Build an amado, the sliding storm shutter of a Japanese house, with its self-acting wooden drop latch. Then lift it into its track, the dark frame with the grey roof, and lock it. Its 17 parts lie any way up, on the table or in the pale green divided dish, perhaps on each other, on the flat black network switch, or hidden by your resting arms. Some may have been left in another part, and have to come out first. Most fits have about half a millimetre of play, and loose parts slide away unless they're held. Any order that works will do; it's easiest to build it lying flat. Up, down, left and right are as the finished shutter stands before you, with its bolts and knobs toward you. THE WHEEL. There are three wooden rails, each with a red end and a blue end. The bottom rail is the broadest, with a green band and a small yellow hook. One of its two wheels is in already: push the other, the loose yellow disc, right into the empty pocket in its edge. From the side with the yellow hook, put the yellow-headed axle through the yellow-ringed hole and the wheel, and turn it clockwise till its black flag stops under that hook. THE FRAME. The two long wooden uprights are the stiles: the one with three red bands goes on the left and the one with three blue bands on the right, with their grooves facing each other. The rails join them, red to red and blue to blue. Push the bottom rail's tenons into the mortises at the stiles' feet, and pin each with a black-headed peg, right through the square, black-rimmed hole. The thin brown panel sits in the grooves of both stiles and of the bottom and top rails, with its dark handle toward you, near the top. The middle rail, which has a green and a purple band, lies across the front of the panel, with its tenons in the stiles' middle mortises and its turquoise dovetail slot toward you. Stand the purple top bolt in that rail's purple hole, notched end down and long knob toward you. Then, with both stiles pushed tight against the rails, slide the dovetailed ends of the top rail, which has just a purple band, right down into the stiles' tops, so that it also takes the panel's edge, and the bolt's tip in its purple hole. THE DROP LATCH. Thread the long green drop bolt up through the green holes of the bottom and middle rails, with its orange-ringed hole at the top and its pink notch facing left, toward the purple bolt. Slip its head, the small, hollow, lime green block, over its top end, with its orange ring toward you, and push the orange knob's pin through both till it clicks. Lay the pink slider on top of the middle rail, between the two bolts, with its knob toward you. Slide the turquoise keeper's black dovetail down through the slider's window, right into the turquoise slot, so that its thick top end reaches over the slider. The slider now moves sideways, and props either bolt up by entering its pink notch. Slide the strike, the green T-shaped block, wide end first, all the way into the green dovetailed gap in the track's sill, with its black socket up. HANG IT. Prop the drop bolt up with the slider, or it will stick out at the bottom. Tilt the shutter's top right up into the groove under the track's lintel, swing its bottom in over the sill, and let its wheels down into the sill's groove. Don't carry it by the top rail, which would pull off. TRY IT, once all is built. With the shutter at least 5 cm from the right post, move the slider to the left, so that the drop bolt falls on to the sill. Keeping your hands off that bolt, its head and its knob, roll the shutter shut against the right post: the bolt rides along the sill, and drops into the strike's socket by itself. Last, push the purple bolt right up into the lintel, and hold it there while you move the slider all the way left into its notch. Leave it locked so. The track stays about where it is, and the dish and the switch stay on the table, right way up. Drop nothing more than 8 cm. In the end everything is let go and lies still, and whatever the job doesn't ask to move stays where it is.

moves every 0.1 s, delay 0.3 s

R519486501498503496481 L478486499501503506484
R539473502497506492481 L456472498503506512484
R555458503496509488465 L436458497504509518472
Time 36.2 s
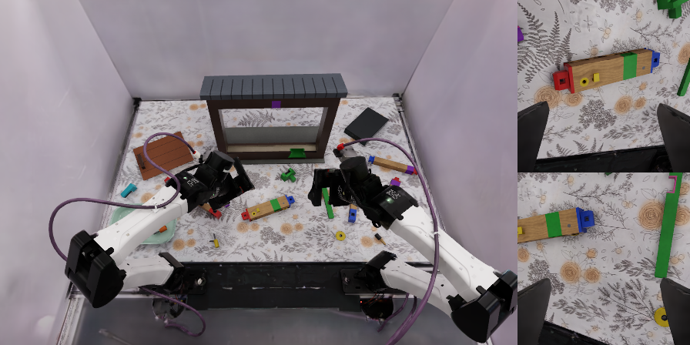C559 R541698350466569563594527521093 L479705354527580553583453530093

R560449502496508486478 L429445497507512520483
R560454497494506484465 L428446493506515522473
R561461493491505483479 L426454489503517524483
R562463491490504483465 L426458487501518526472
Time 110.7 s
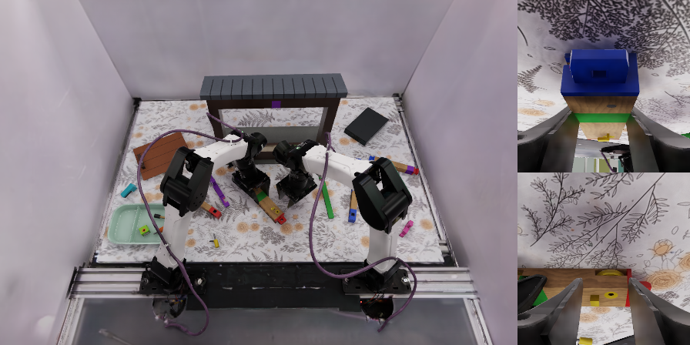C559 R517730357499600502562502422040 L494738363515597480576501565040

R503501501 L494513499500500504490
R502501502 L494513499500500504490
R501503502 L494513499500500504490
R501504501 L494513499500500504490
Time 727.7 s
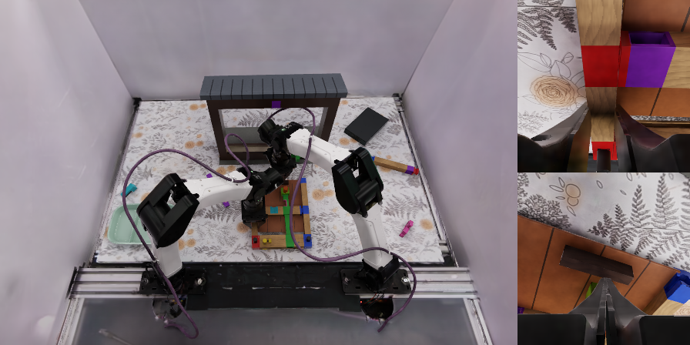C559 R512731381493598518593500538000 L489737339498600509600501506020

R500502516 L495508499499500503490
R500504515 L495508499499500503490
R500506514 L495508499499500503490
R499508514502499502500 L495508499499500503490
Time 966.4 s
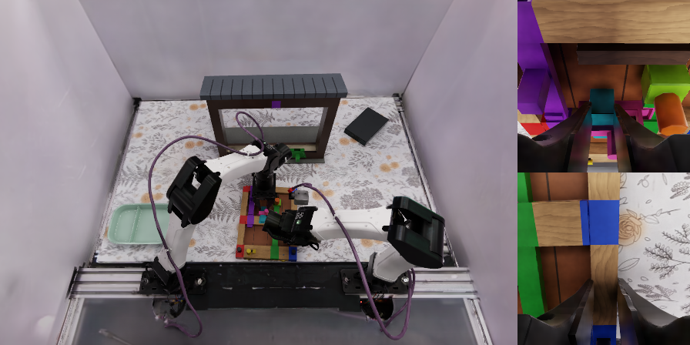C559 R521734330504587549600499492020 L497735354499600495600500495019

R507509494497500497490 L497500493497501501490
R507509495497500497490 L497500493497501501490
R507509495497500497490 L497500493497501501490
R508509495497500497490 L497500494497501501490
R507509494497500497490 L497500494497501501490
R507509494497500497490 L498500494
R507509494497500497490 L498500494
R508509494497500497490 L499500499499500501514
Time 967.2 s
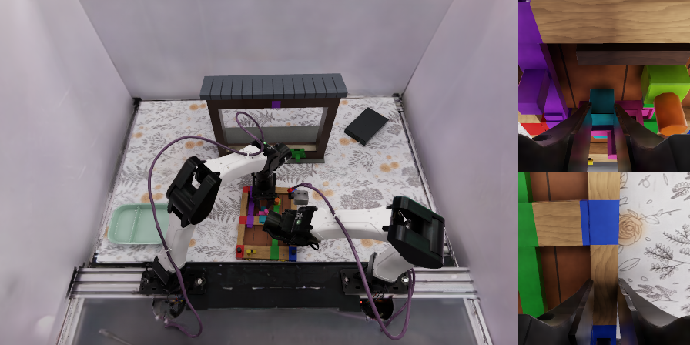C559 R521734330504587549600499493020 L497735353499600495600501495019

R508509494497500497490 L500500504501499500508
R508509494497500497490 L500500504501499500512
R508509494497500497490 L506502511504499497500
R508509494497500497490 L506502511504499498500
R508509494497500497490 L507502511504499497500
R508509494497501497490 L507502511504499497500
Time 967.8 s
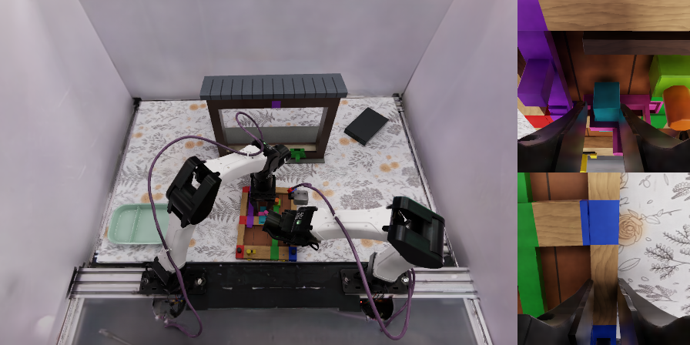C559 R521734330504587549600499493020 L495734351497600492600503494030

R508509494497501497490 L507502511504499497500
R508509494497500497490 L507497511504499497500
R508509494497501497490 L506492511504499497500
R508509494497501497490 L506485511504499497500
R508509494497501497490 L506477511504499497500
R508508495497501497490 L506467511504499497500
R508509495497501497490 L506461511504499497500
R508509494497501497490 L506468511505499497500
R508509494497500497490 L507478512506499496500
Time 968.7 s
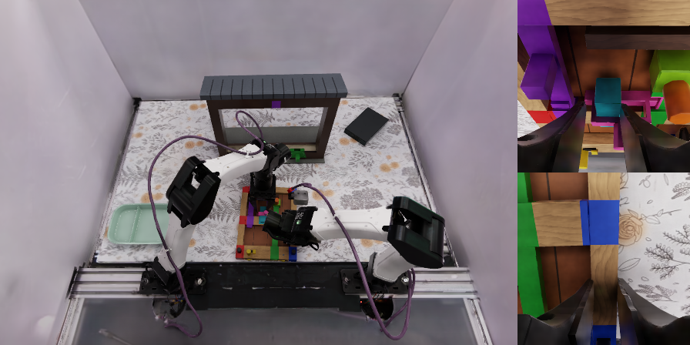C559 R521734330504587549600499493020 L495732352496600492600503494031

R508509494497500497490 L508489513506499496500
R508509494497501497490 L510495516507498496500
R508509494497500497490 L512496519508498495500
R508509494497500497490 L513497521509498494500
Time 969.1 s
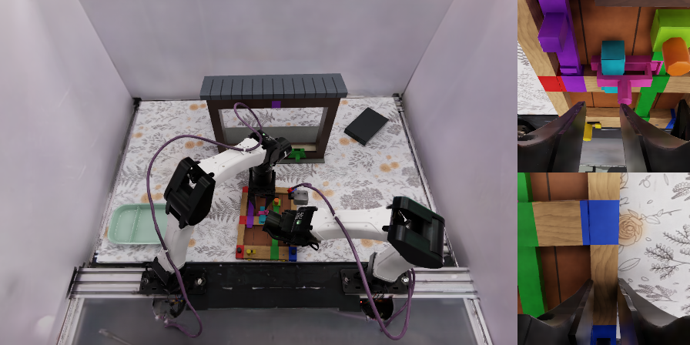C559 R521734330504587549600499493020 L494724350495599489600504494031

R508508494497501497490 L513498520509499494500
R508509494497500497490 L511500517508499495500
R508509494497500497490 L509500514506499496500
R508509494497501497490 L506500510505499497500
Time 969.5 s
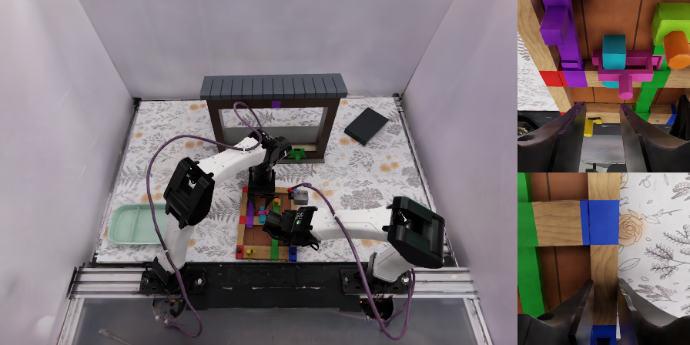C559 R521734330504587549600499493020 L495723351496599490600503494031

R508509494497500497490 L503499507503499499500
R508509494497500497490 L500500503
R508509494497501497490
R508509494497501497490
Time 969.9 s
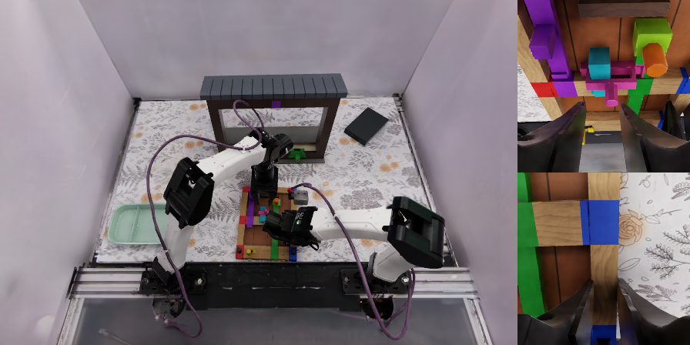C559 R521734330504587549600499493020 L497723353500600494600500494031

R508509494497500497490 L498500499
R508509495497501497490
R508509495497501497490
R508509494497500497490
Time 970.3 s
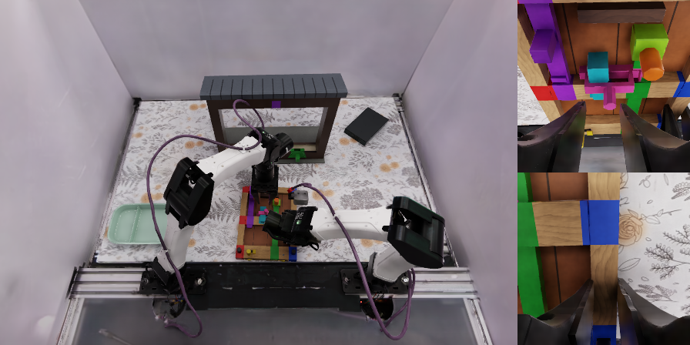C559 R521734330504587549600499493020 L497723354500600495600500494031

R508509494497500497490
R508509494497500497490
R508509494497500497490
R508509494497500497490
R508509494497500497490
R505506496498500498490
R503503497499500499490
R501500499500500500490
R498498501501500501490
R499498501501500501528
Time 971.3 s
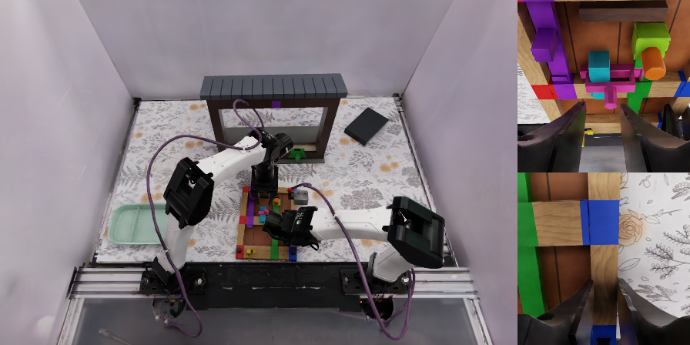C559 R521734330504587549600499493020 L497723354500600495600500495031

R499498501501500501528
R499498501501500501527
R499497501
R499497501
R499497501
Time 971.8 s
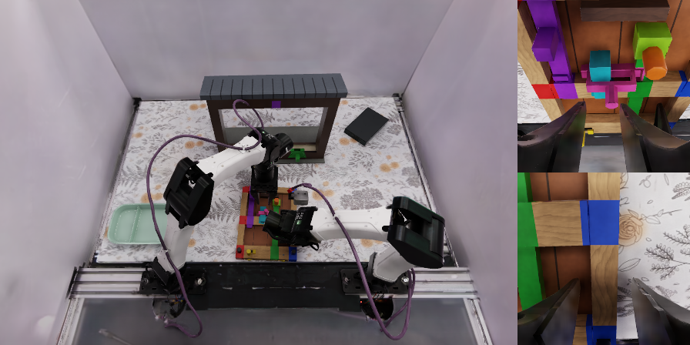C559 R521734330504587549600500493046 L497723354499600495600500495031

R499497501
R499497501
R499497501
R499497501
R499497501
R499498501
R499498501
R499498501
R499498501
R500492500
R500486498
R502475495
R503466494
R516468500498500500500
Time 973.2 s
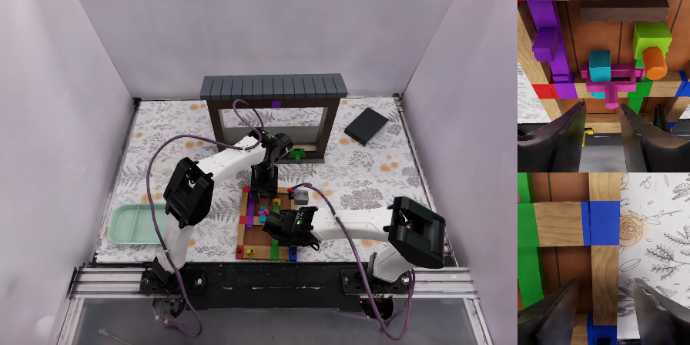C559 R521733330503587549600501493047 L497723354499600495600500495031

R530474507496500499500
R543482512493500497500
R539491509492499496500
R526502498491496495500 L491496489502500500500
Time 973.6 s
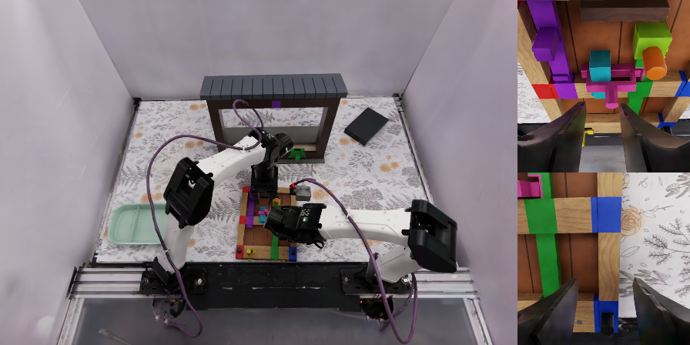C559 R521724330500586551600505493047 L497723354499600495600500495031

R512510490492494494500 L482492478504500500500
R505512487492494495500 L475490470505500500500
R503512489493495496500 L472493466507500500514
R502511489493496497500 L476502468508499500514
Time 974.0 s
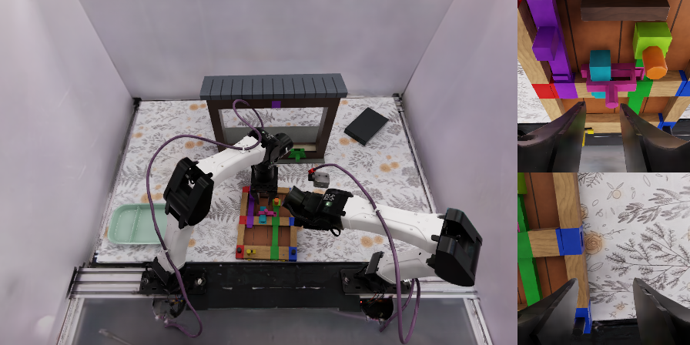C559 R531718336502586550599505488047 L496723353499600495600500495031

R502511490494496497500 L478512468507500501510
R502510491494497498500 L485514479505499501500
R501508494496498498500 L490516486505499500500
R500505496497499499500 L492517490505499500500
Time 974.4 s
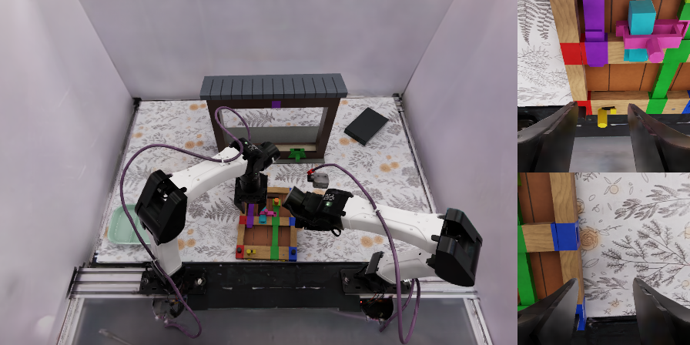C559 R532718335502588548599503490047 L486718342500600500600500495044

R500502499 L491520488504500501500
L492518488504500501500
L495515491504500500500
L495514492503500500500
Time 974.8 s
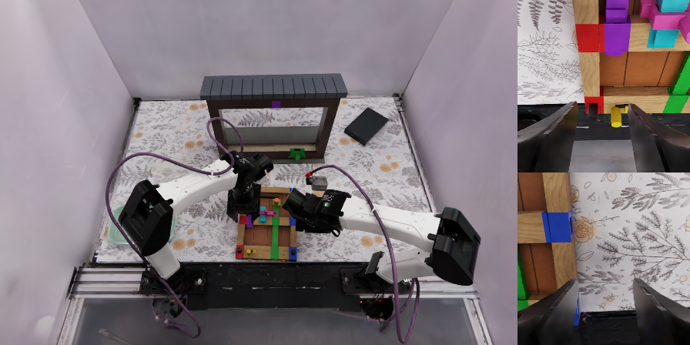C559 R532720333503590544600501493047 L481720336500600503600501496045

L496513493
L495513493
L495514492502500501500
L495513492
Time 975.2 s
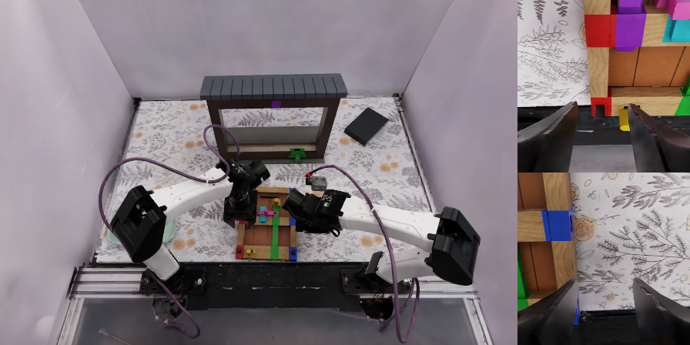C559 R532721333502590544600501493047 L479723334500600506600500496045

L497511494
L499509497
L499510498
L499510497
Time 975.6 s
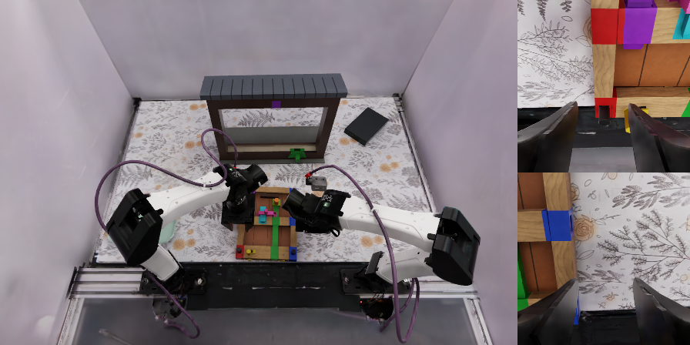C559 R532721333502590544600501493047 L478724332500600506600500496045

L498510497
L498508497
L499505499
L500502500
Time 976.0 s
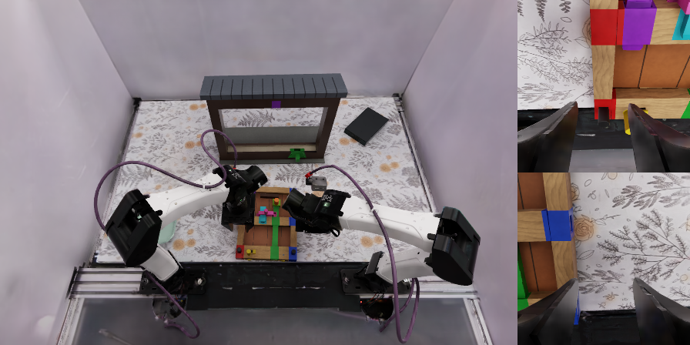C559 R532721333502590544600501493047 L478725332500600507600500497045

hold
hold
R512500491486499498500
R525500481471497495500
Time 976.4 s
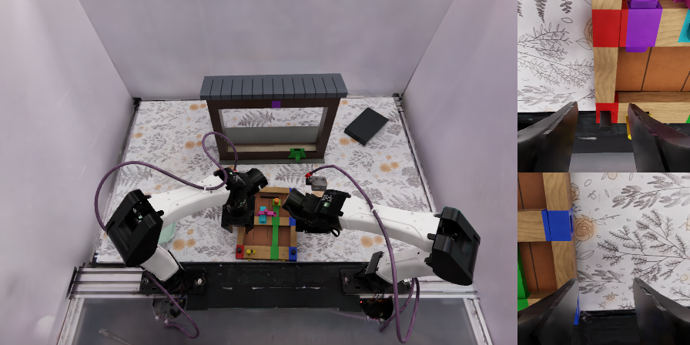C559 R532721333502590544600501493047 L478726331500600508600501496045

R512504480457497497500
R490506482449495500500
R454513490448495506500
R433516496451496511500
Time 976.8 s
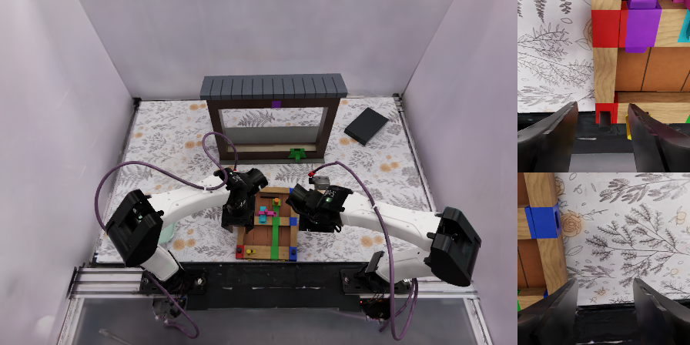C559 R539721332507596528599495490047 L478726331500600508600501496045

R445508495465498511500
R465499491478499510500
R487490487488499507500
R495488490492500505500
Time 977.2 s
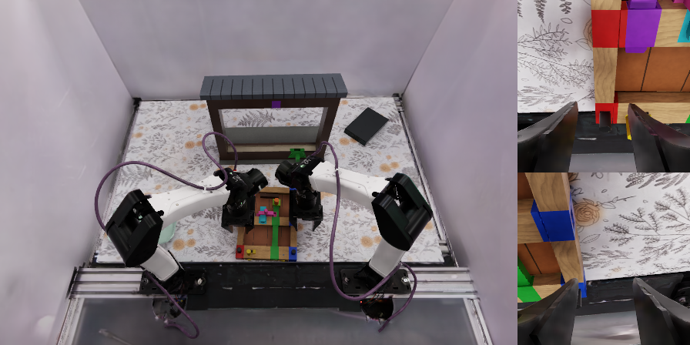C559 R527727334506599489600493493047 L478726331500600508600501496045

R495489494495500505500
R495490496496500504500
R495492498498500504500
R496493499
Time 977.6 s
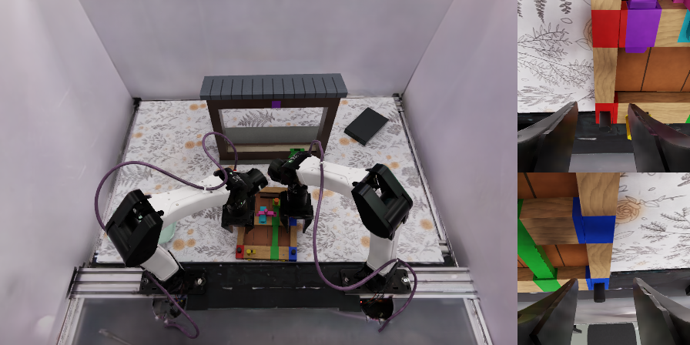C559 R522729332503597477600496495047 L478726331500600508600501496045

R498496500
R500497500
R500498501
hold
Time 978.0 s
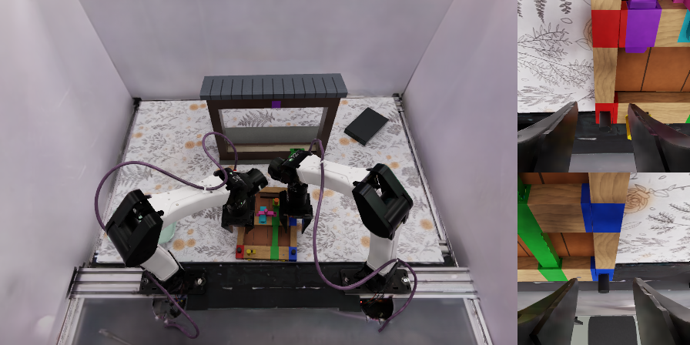C559 R521727331500597474600499495047 L478726331500600508600501496045

hold
hold
hold
hold
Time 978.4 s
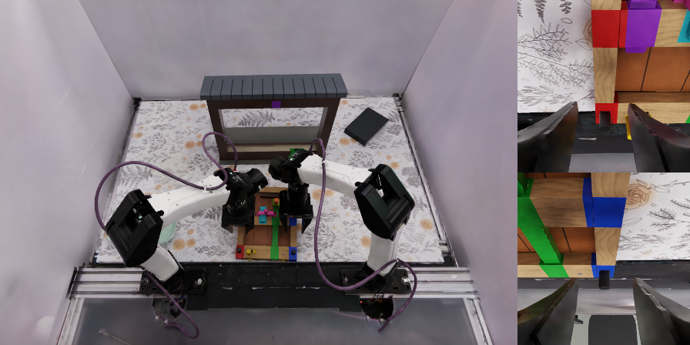C559 R521726331499597474600500495047 L478726331500600508600501496045

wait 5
L501509500
L501516500
L501521500
L502516501
L505512504
L506510504503500498500
L505511504502500498500
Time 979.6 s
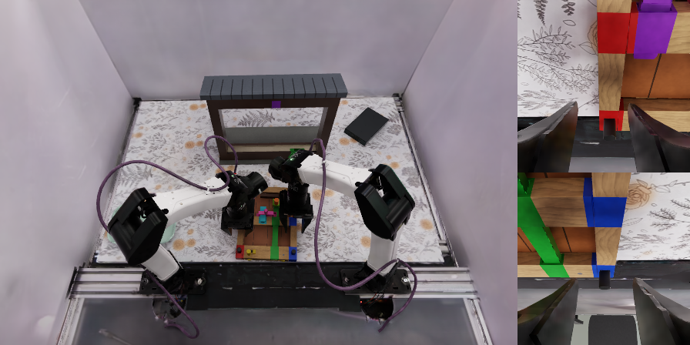C559 R521726331499597475600500495047 L476731330497600506600503496045

L504512503
L503511504
L503510504
L503509504
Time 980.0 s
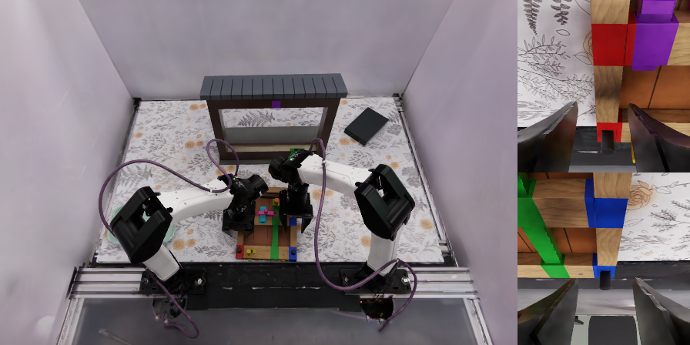C559 R520726331498597475600500495047 L477733330498600507600502496045

L503506503
L503503504
L502501503
L502501503
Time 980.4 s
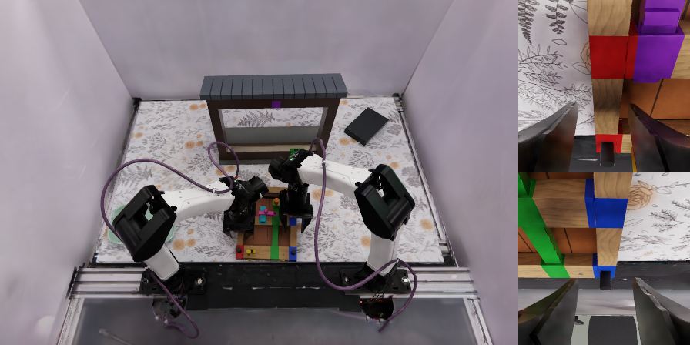C559 R520726331498597475600500495047 L477736330498600507600502496045

L501501502
L501501502
L501501502
hold
hold
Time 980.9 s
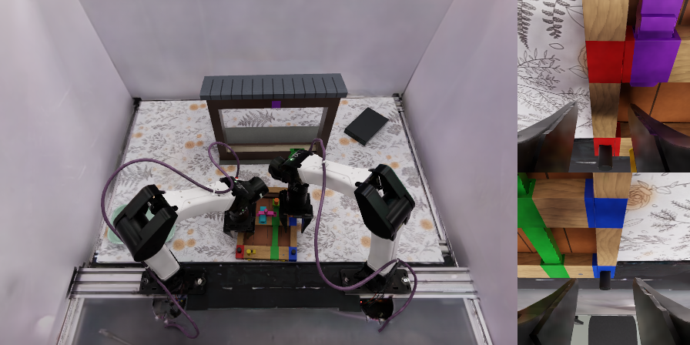C559 R521726331499597475600500495047 L478737331499600507600502496045

hold
hold
hold
R501509499
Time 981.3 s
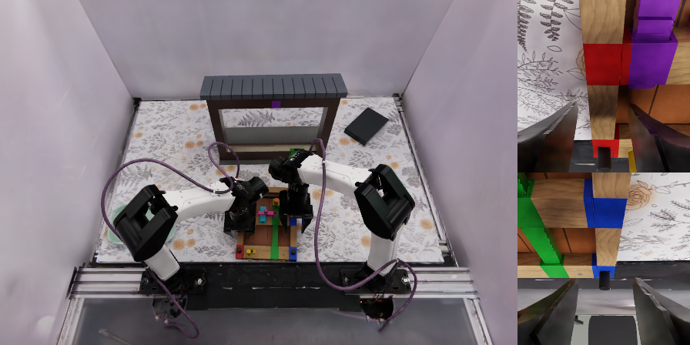C559 R521726331499597475600500495047 L478737331499600508600501496045

R501516498499501499500
R501520497
R499516499
R498516500
R497516500
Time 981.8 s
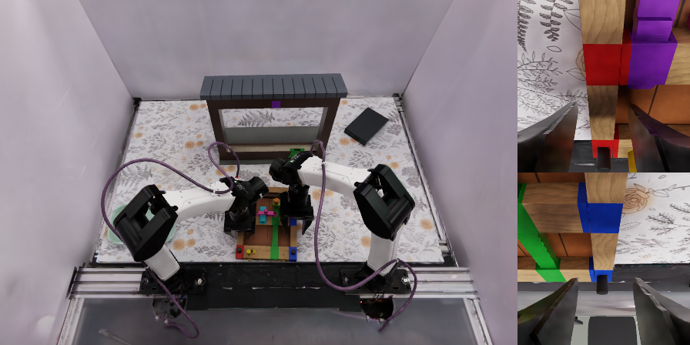C559 R522729330499597474600499495047 L478737331499600508600501496045

R498516499
R498516499
R498513499
R498513499
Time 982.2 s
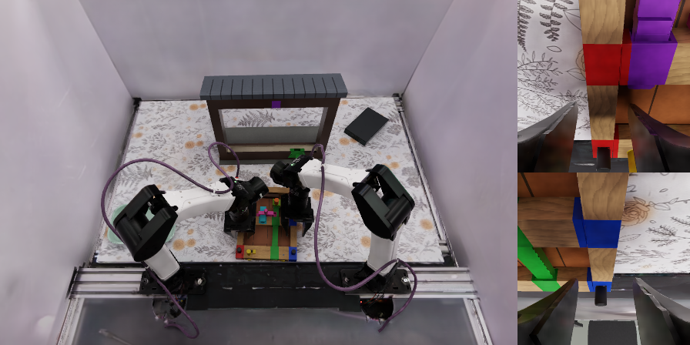C559 R522731330498597475600500495047 L478737331499600508600501496045

R498513498
R499514498
R499511498
R499509499
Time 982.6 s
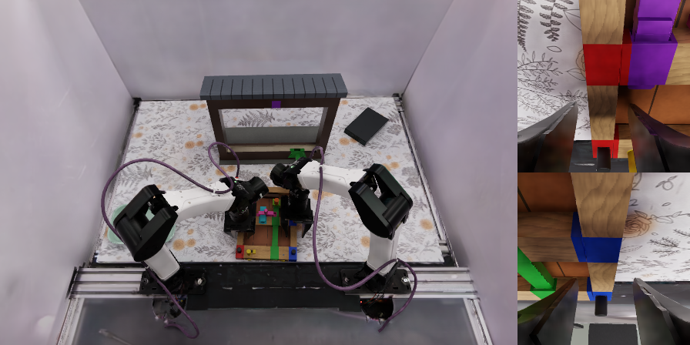C559 R522734330498597475600500494047 L478737331499600508600501496045

R499506499
R499506499
R499506498
R499506498
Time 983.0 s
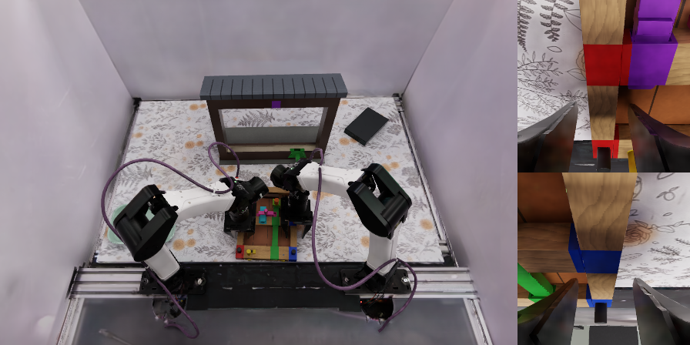C559 R522736330498597475600501494047 L478737331499600508600501496045

R500505499
R500503499
hold
hold
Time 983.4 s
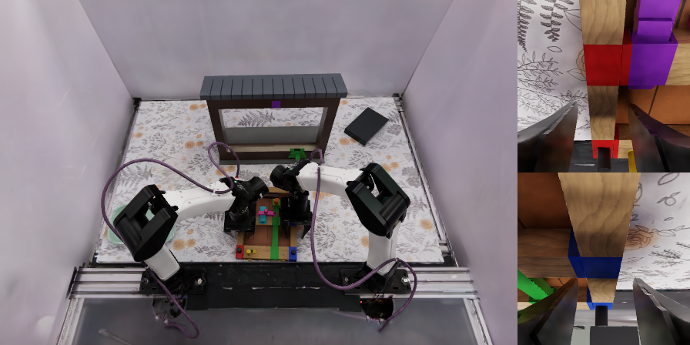C559 R522737330499597474600500493047 L478737331499600508600501496045

hold
L500500500500500500460
L500500500500500500460
L500500500500500500468
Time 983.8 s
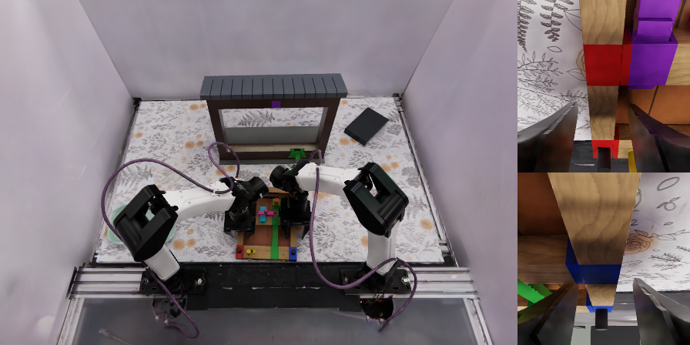C559 R522737330499597474600499493047 L478737331499600508600501496045

L499500500500500500481
L499500500500500500481
L499500500500500500481
hold
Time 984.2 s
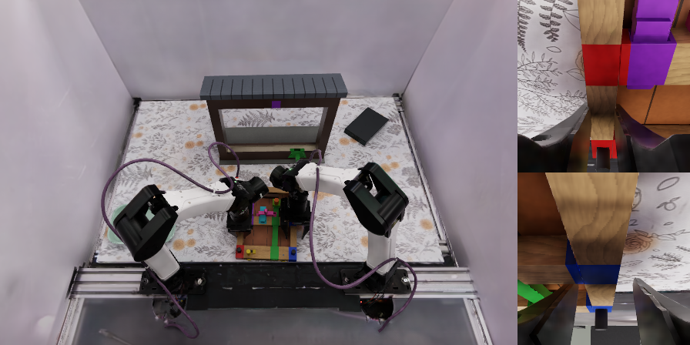C559 R522737330499597474600499493047 L478737331499600508600501496020

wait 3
R499499499
R498499498
R498499499
hold
R499499500500500500460
R499499501500500500460
R499499501500500500463
R500499501500500500481
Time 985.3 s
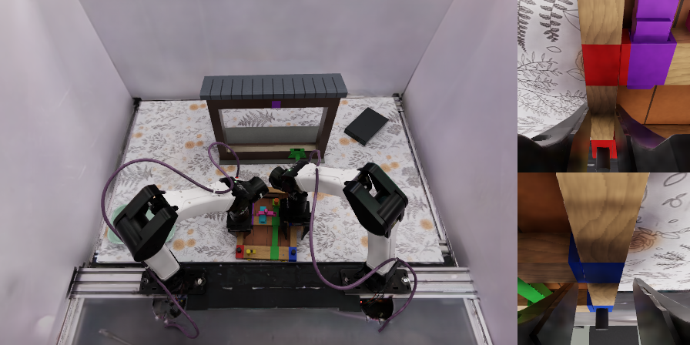C559 R521737329499597474600499494042 L478737331499600508600501496020

R500499500500500500481
R500499500500500500481
hold
hold
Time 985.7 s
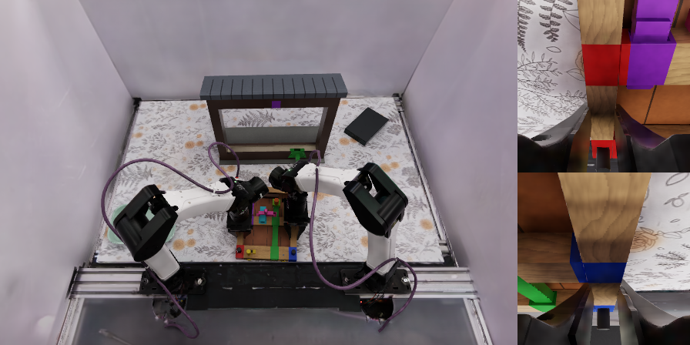C559 R521737329499597474600499494020 L478737331500600508600501496020

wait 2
R497493501500500501490 L503493501500500499490
R495487502501500502490 L506485503501500497490
R495480502 L506479503501500497490
R496476502 L506472503501500497490
R496472503502501503490 L507468505502500497490
R497470505503501503490 L508466506503500497490
R497469511508501503490 L508466513507499496490
R497468516512501503490 L508465518511499496490
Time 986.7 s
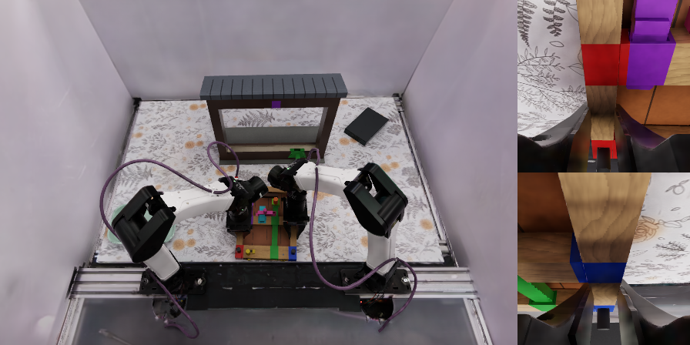C559 R521735329500596473600498494020 L478735331499600508600501496020

R497470527520500504490 L509467529519499496490
R497471537527500504490 L509468538526499496490
R497474544531500503490 L509471545531499496490
R497475550535500502490 L508472550534498496490
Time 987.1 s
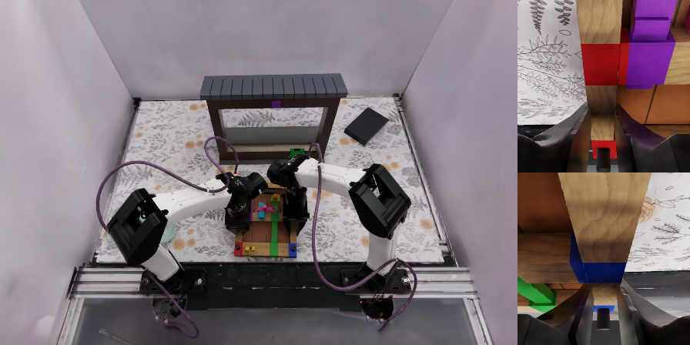C559 R520730331500597476600498494020 L477730332499599511600501496020

R497476553536501502490 L508474552536498496490
R496476555538501503490 L507476553536498497490
R496475557539501503490 L508474555537498497490
R497474559539501503490 L509471557538498497490
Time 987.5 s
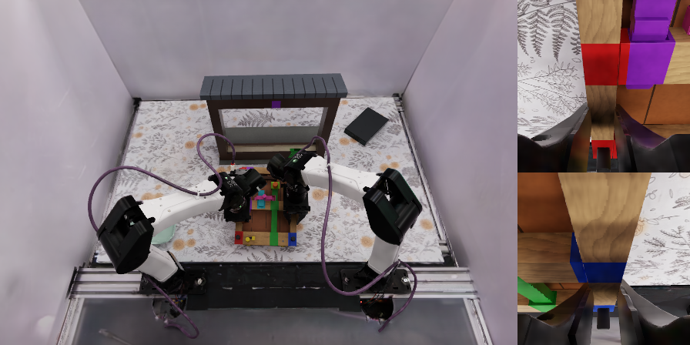C559 R520725340499600498600500496020 L477725341500595532600501497020

R498474560540500503490 L508470557539498497490
R497472561540500503490 L508469558540498497490
R497469562541499503490 L507466559541498497490
R496465564542499503490 L507463560541497497490
